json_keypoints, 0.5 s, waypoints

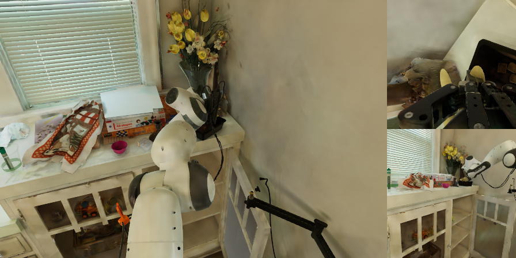R 665 -674 72, 15 -78 -61, -38 52 -76, 4. Camera -123 -2 718, 67 -46 -58, -57 -82 0
{"arm": {"points": [646.3, -580.4, 145.2, 669.4, -680.3, 81.6, 660.2, -667.7, 63.1]}}

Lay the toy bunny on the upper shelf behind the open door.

{"arm": {"points": [617.6, -566.1, 232.2, 639.5, -663.8, 165.3, 631.8, -653.1, 150.2]}}
